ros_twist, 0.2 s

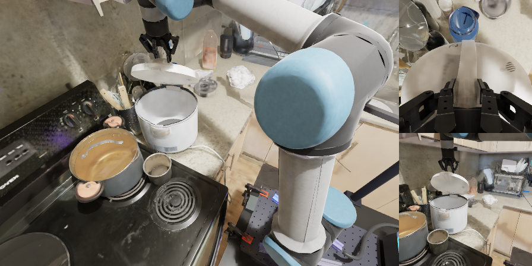R 662 -180 548, 11 -21 -97, -92 -39 -2, 31. Camera 222 343 885, 32 -58 -75, -88 -48 0

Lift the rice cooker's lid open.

twist: {linear: {x: 0.000, y: 0.000, z: 0.000}, angular: {x: -0.01, y: -0.01, z: 0.00}}
gripper: {position: 0.055}
